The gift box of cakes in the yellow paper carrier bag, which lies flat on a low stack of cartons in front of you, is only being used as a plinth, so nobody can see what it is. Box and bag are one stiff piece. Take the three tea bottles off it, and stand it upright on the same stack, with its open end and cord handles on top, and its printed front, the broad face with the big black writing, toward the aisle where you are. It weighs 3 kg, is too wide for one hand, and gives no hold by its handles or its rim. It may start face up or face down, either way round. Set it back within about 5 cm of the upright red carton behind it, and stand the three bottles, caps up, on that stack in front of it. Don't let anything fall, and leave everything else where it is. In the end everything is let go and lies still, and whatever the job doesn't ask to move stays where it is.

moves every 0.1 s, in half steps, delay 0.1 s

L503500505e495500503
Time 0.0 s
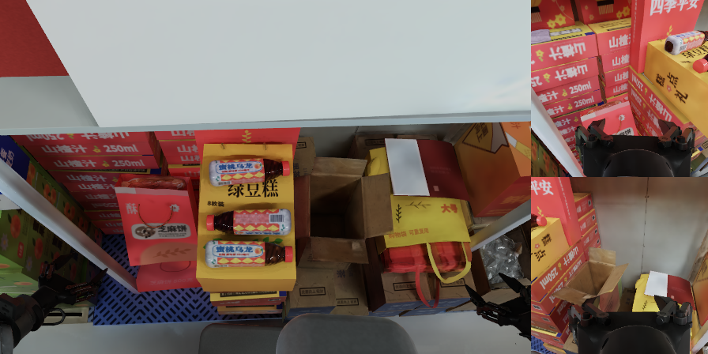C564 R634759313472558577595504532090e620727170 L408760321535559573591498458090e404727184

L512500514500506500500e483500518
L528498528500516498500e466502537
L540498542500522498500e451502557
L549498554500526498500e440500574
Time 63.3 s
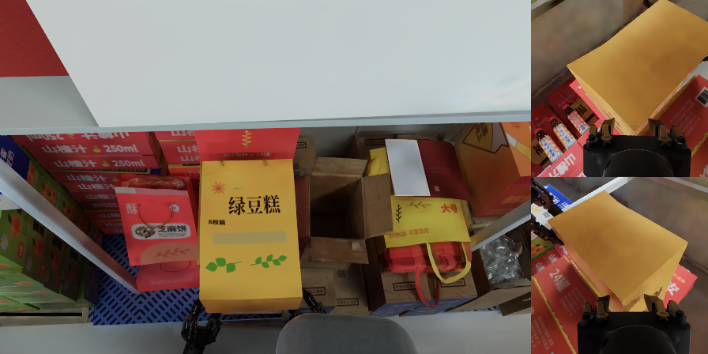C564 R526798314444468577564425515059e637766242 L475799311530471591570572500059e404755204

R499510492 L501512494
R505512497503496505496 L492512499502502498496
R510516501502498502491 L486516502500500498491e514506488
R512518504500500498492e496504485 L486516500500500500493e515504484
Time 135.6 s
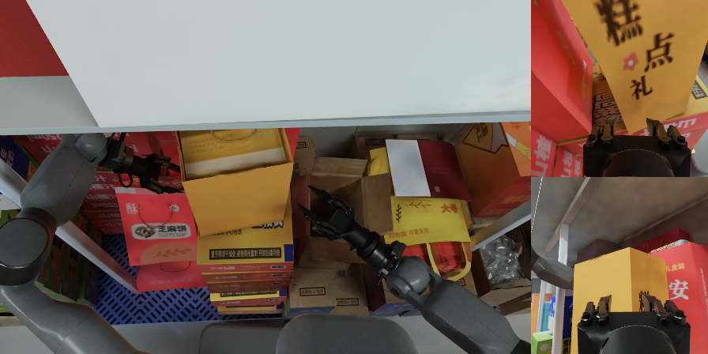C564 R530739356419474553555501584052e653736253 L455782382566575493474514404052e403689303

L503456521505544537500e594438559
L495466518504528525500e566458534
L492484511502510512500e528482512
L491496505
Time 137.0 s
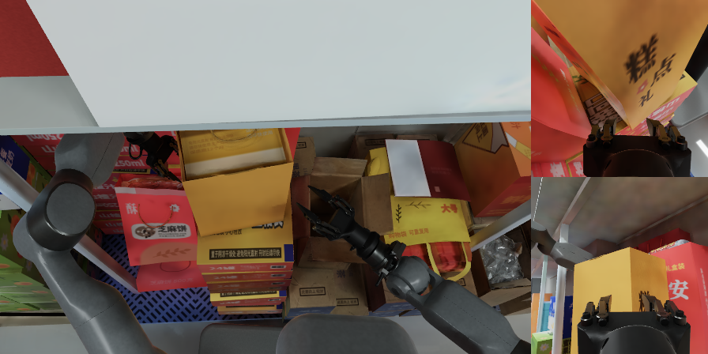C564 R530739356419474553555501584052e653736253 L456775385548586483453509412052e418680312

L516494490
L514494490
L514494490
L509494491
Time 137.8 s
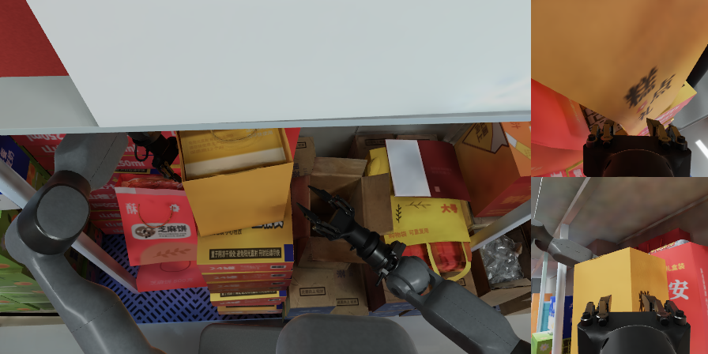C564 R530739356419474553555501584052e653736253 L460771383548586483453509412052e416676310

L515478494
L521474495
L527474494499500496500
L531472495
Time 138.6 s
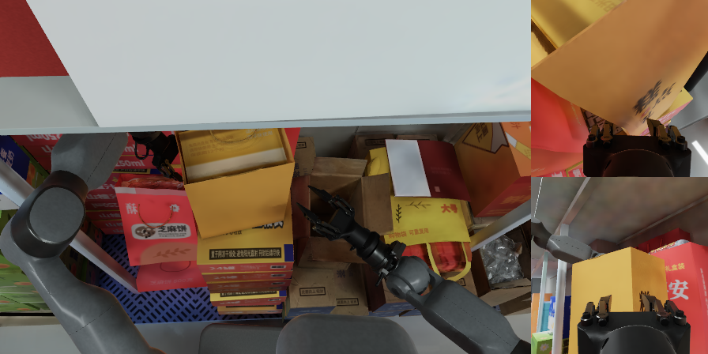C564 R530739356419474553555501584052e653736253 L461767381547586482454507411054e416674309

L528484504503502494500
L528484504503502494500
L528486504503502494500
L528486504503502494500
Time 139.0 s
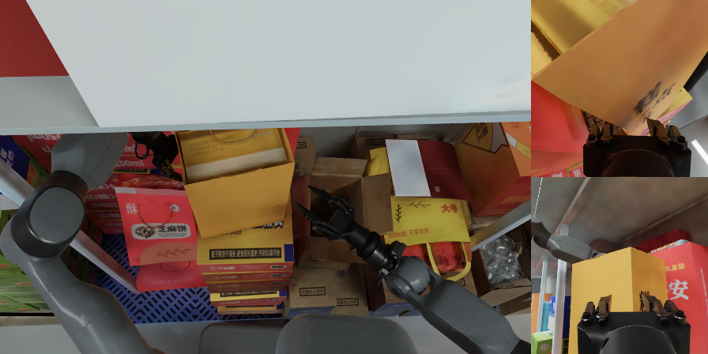C564 R530739356419474553555501584052e653736253 L461767381547587482454507412054e416674309

L528486504501502494500
L528486504501502492500
L528486504501502492500
L528486504503502494500
L528486504503502494500
L528486504503502494500
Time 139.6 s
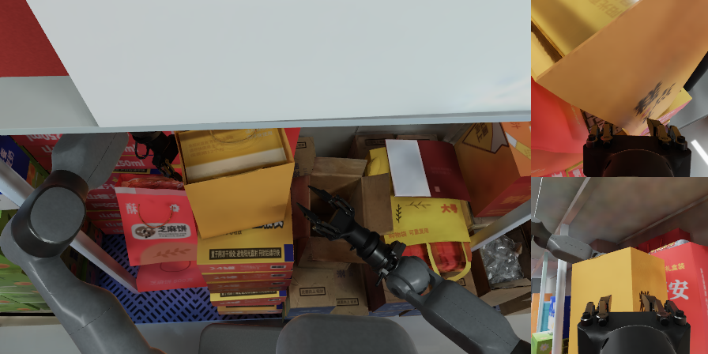C564 R530739356419474553555501584052e653736253 L461767381547587482454506412054e416674309

L534478505501502492500
L542470504501500492500
L539468494499496492500
L533472483498494490500
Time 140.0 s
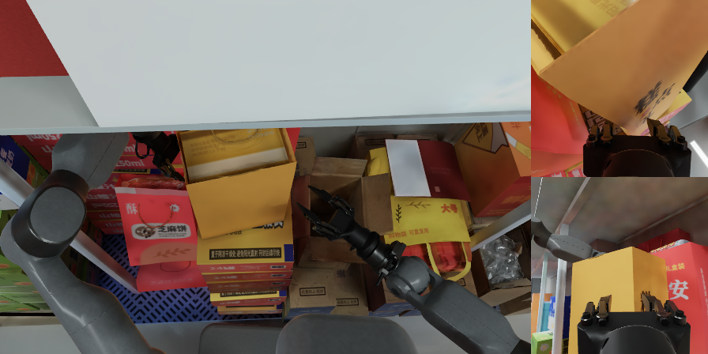C564 R530739356419474553555501584052e653736253 L462766381547586482455506411054e416673308

L526478476496494487500
L518484472494494489500
L519484481497496491500e498484490
L519482483497496491500e498480488
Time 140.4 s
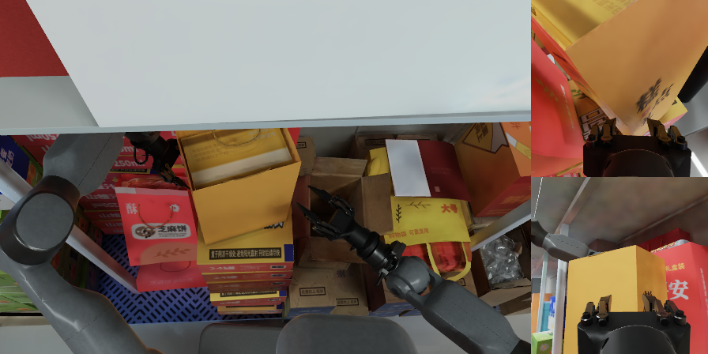C564 R530739356419474553555501584052e653736253 L462764375551584481460504408054e413672305

L519480479497494491500
L520482485497496491500
L517482482497496491500
L517480478495494491500
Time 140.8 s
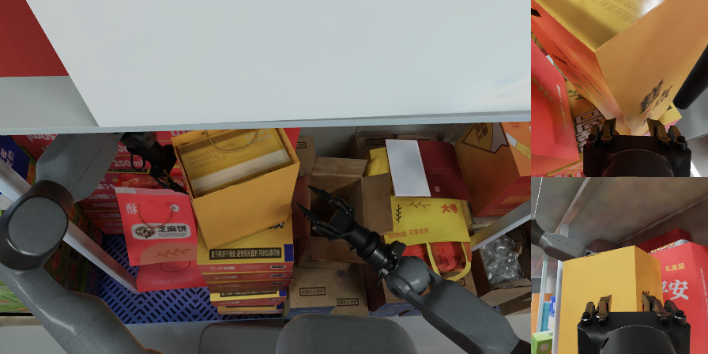C564 R530739356419474553555501584052e653736253 L462764372554582481464501407054e411670302

L518482485497496491500
L519484483499494492500e498480486
L520484477497490493500e495476477
L519484481497496493500
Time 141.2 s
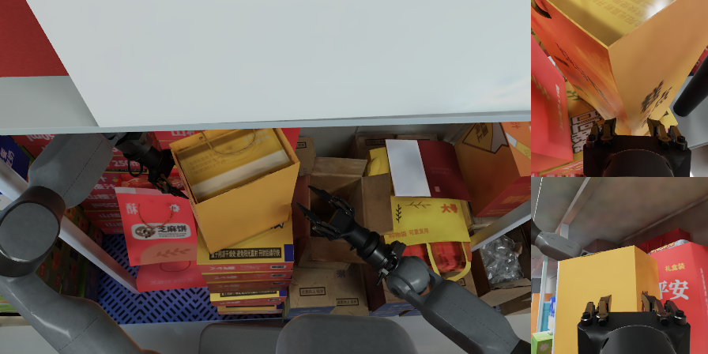C564 R530739356419474553555501584052e653736253 L462762368557580482471500404054e409668298

L519486479497496493500
L518486474497492493500
L517486478497494493500
L518486476497496493500
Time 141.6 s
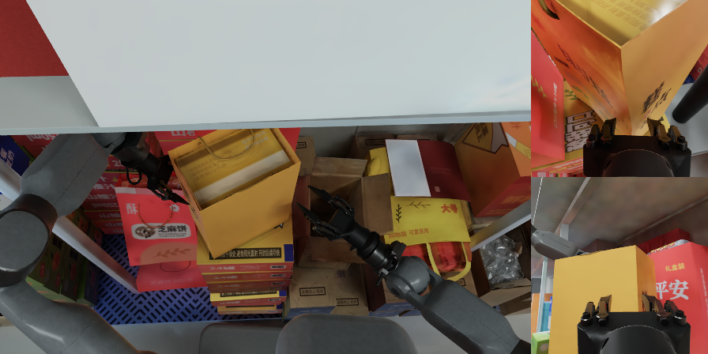C564 R530739356419474553555501584052e653736253 L462762364559579483475498403054e407666295

L516488472497492495500e495482479
L516488476497496495500e500482484
L516488476497496495500
L517488470495494495500
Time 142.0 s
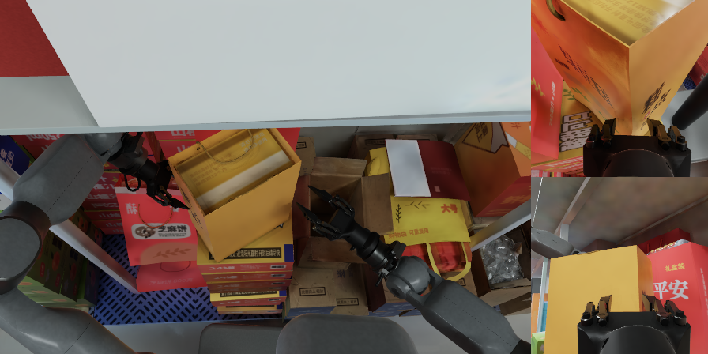C564 R530739356419474553555501584052e653736253 L462761361560578485480497402054e405664291

L516490474497496495500
L518492474497496495500
L519490468497492495500
L520490475499494496500
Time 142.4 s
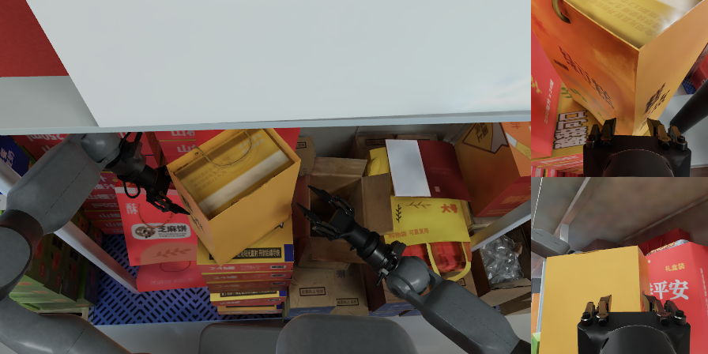C564 R530739356419474553555501584052e653736253 L463760357561578487486495401054e403663287

L520490473496496497500
L521490469496494497500
L520490475499496496500
L520490473497494495500
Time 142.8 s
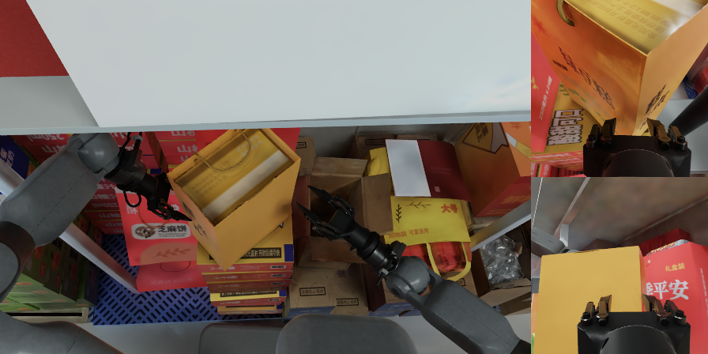C564 R530739356419474553555501584052e653736253 L464759353562578490492493401054e401661282

L519490468497492495500
L520490475497496495500
L521492471497496495500e497490479
L521492467496492497500
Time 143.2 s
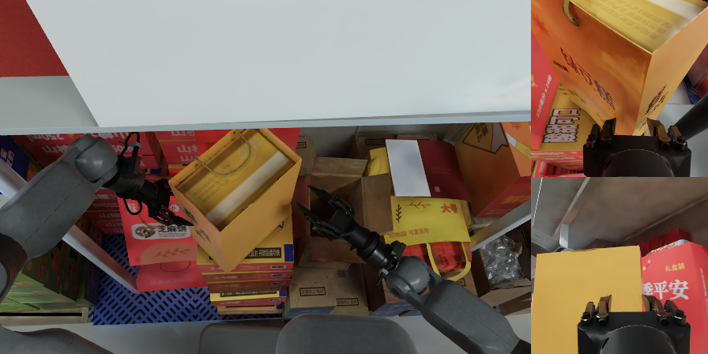C564 R530739356419474553555501584052e653736253 L465759349563578493498492400054e399661277

L521492471497496495500
L525492469497496495500
L525492469499492496500
L525490471499496494500
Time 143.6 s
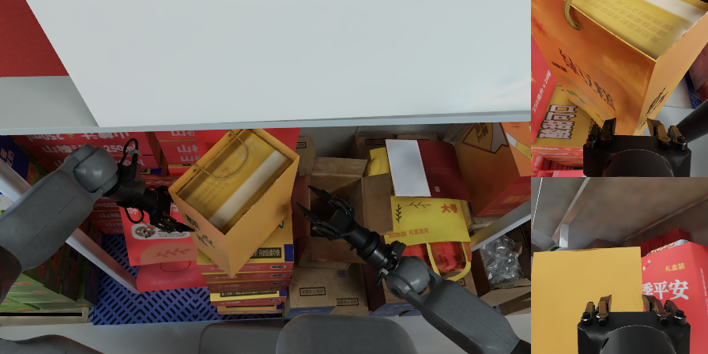C564 R530739356419474553555501584052e653736253 L466758346563578496505491401054e398659273

L526490472497496493500
L525492469497492495500
L524492473499496496500
L526490472499496494500
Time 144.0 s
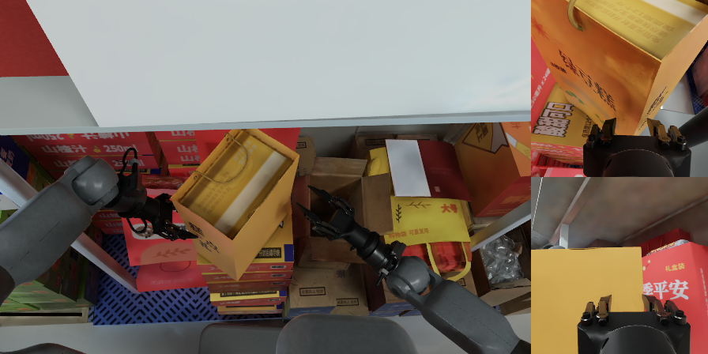C564 R530739356419474553555501584052e653736253 L467758342563578499511490401054e396659267

L527490468497492493500
L522490473499494496500
L514494476
L508496475499500496500
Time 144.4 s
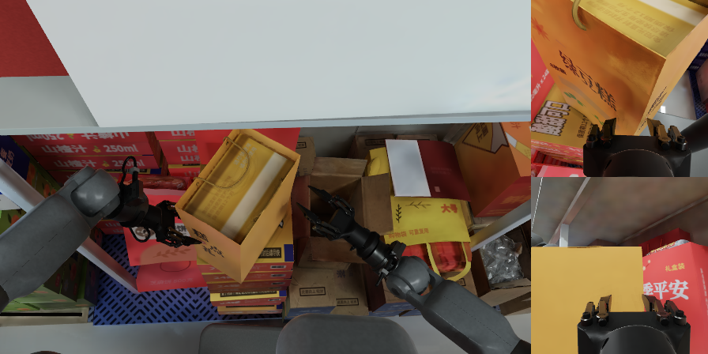C564 R530739356419474553555501584052e653736253 L470757338564577503516490402054e394659262

L498502473
L494504471
L494504471
L490508472
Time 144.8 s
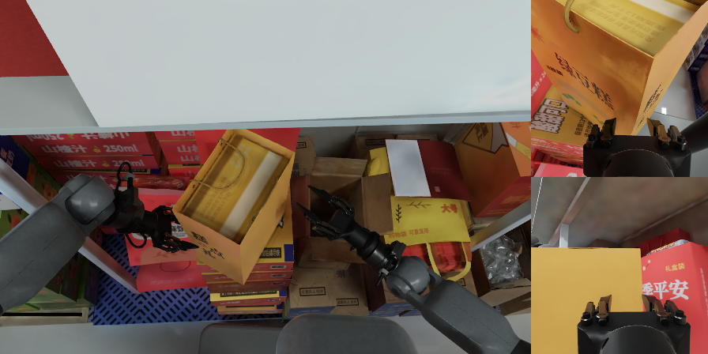C564 R530739356419474553555501584052e653736253 L467758335564576503516490402054e393660258

L483506477
L478502483
L485498492
L482494495
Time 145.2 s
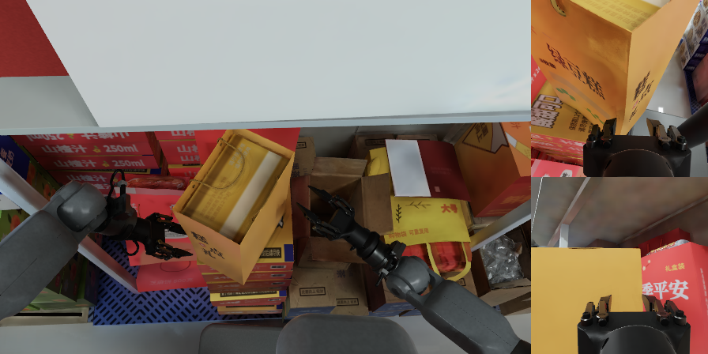C564 R530739356419474553555501584052e653736253 L464758331565576501515489402052e392661255

L478488497
L474486498
L478482499
L480476501
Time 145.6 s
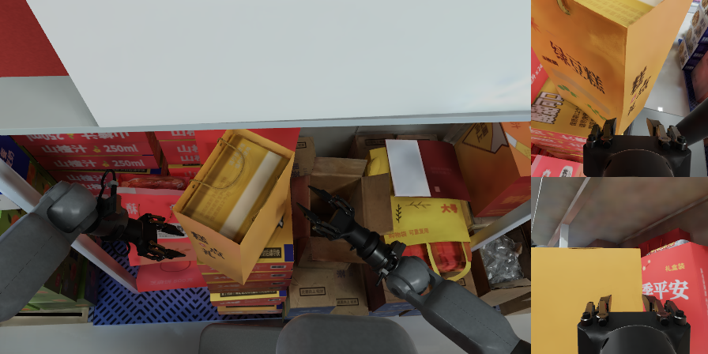C564 R530739356419474553555501584052e653736253 L460756330565576501515488402052e391661252

L482474501
L481474503
L486480502
L486478502
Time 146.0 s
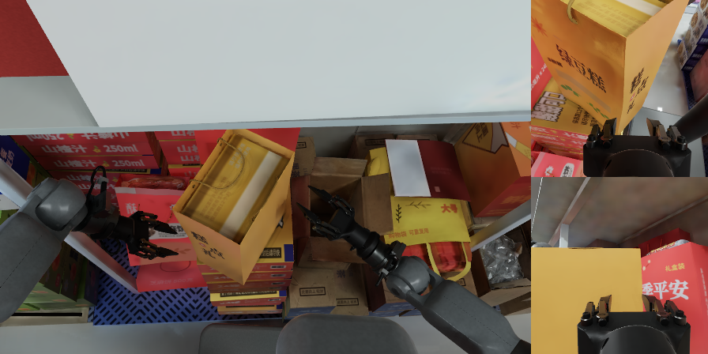C564 R530739356419474553555501584052e653736253 L457751330565576501515489402052e392660249

L484476500
L481474503
L481474503
L482474501
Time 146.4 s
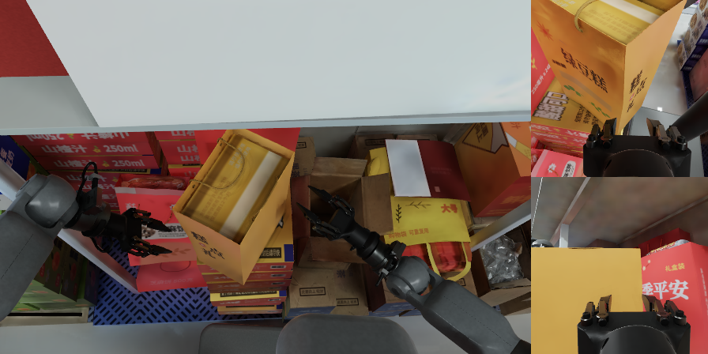C564 R530739356419474553555501584052e653736253 L454747330565576501515488402052e392659247

L484476502
L484478502
L484476502
L482474501e515480496
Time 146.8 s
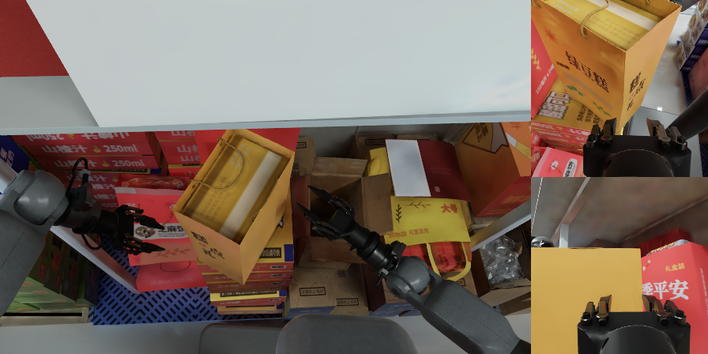C564 R530739356419474553555501584052e653736253 L451743329565576501515488402052e393657245

L482472501e517478496
L480474501
L482474501
L486480502
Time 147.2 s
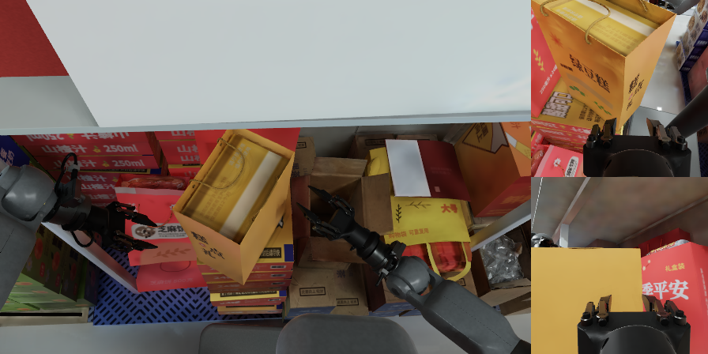C564 R530739356419474553555501584052e653736253 L447737329565576501515488402052e395654243

L493490503
Le508492503
hold
hold
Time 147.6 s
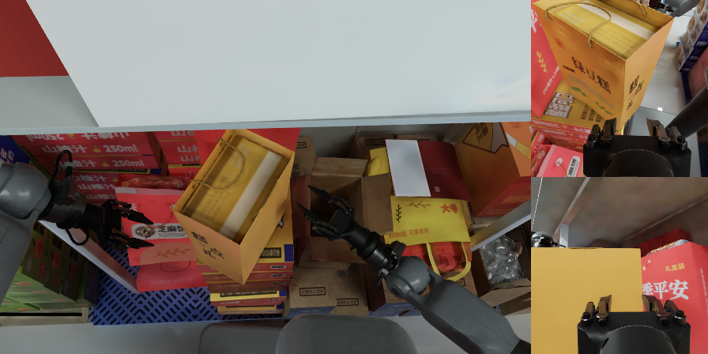C564 R530739356419474553555501584052e653736253 L447736329565576502515489402052e396654243

hold
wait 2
R487494490505496495500e502496502
R460482460519482483500e502488510
R429472421535464467500e503480521
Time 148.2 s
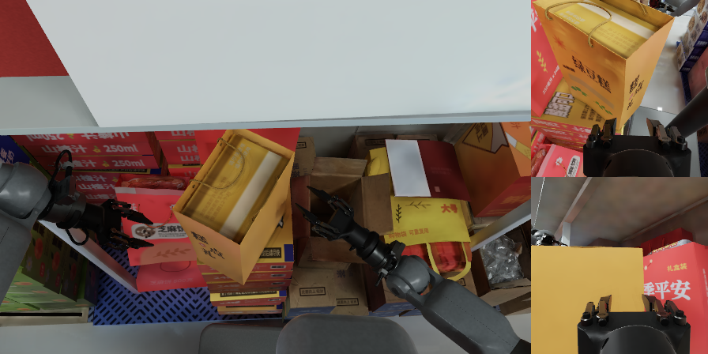C564 R526739353415476547550494586052e653735254 L447736330565576501515489402052e396653243

R422480397548452453500e504470529
R435504391554450439500e503464533
R464534404555452431500e505458531
R496554429553460431500e504456527
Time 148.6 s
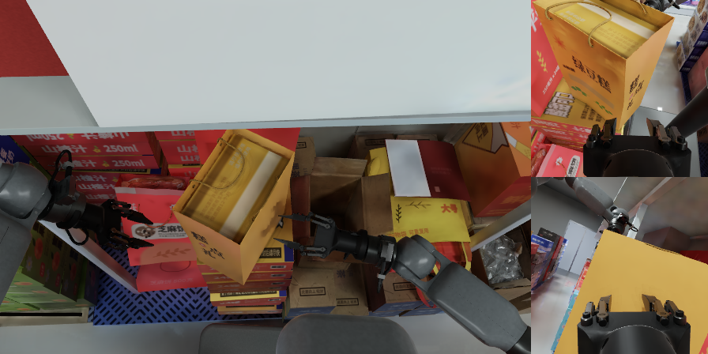C564 R513742331401506509505451587052e654729259 L446736330565576501515489402052e396653243

R524560461546470436500e503460521
R535550485534480446500e504466515
R529526498521490467500e503478509
R512506500510496487500e502490502
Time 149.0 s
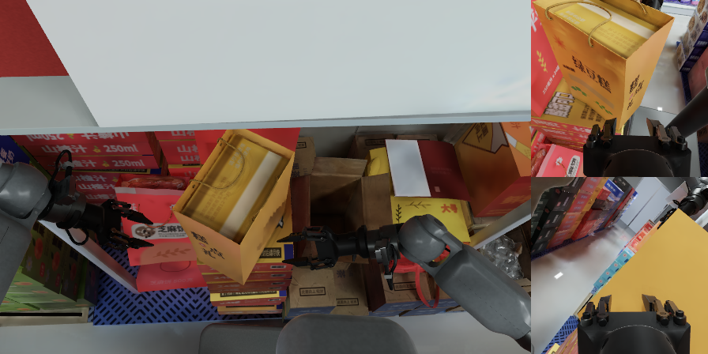C564 R518753326408539500473437572052e654724263 L446736330565576501515489402052e396653243

hold
hold
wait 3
R491504493503496496500e497502510
R468512473512484488500e488506539
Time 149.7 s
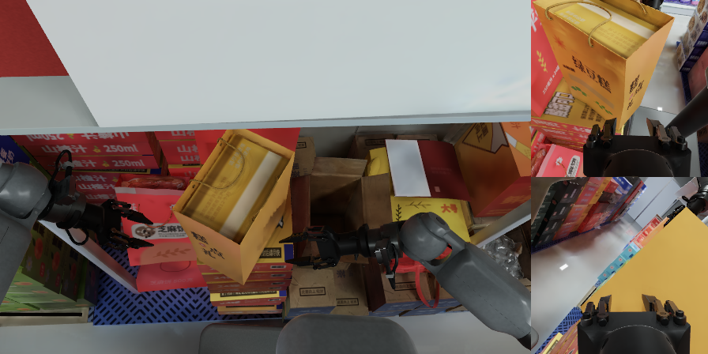C564 R518753326410543500470435570052e654723264 L446736330565576501515489402052e396653243

R437524448524470477500e472506579
R416530429535458467500e454496617
R413538422549450455500e432476646
R423538432563446447500e409444660
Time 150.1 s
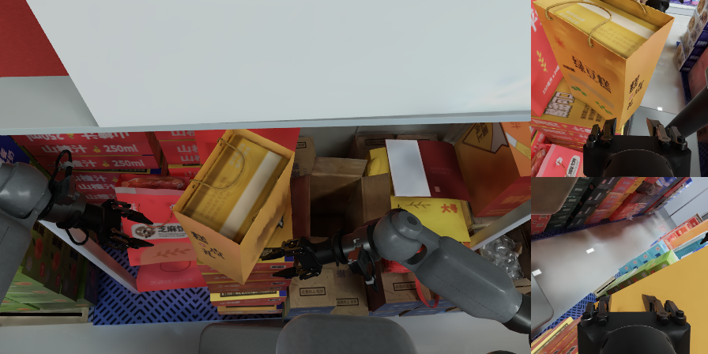C564 R506762315425565492438434543052e645719282 L446736330565576501515489402052e396653243

R441534451573446444500e389410659
R461526476581450443500e376378639
R480514499585454446500e368358610
R492500515582460454500e371352576
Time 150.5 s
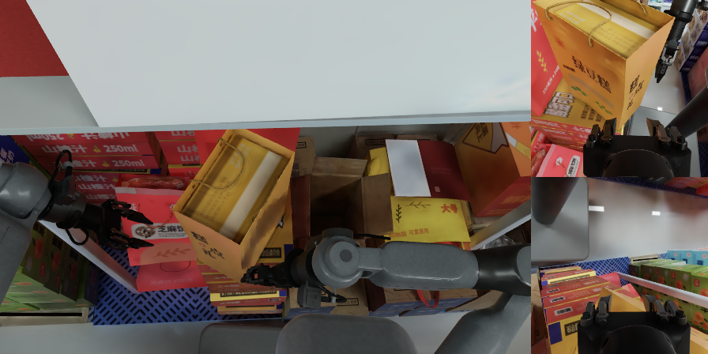C564 R500768312453587512412453494052e628705306 L446736330565576501515489402052e396653243

R500488524570468462500e384364545
R503484521555478470500e406392522
R502486512535486483500e436432509
R498496500513492492500e471470502
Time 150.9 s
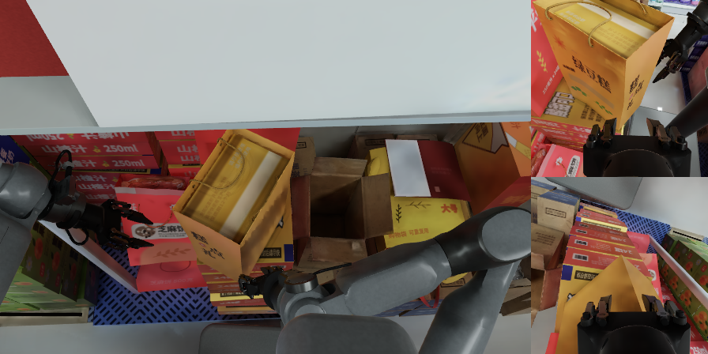C564 R500766317469584544408485464052e609682315 L446736330565576501515489402052e396653243

hold
hold
hold
hold
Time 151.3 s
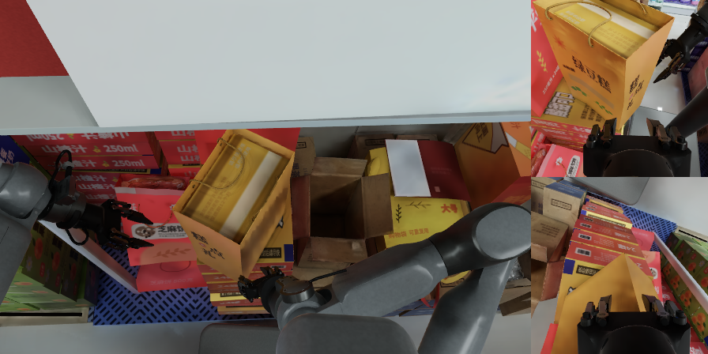C564 R500766317469583546409488461052e605679315 L446736330565576501515489402052e396653243

R493496509
R485494518
R479492521e487470494
R477490519e485462492
R487484518
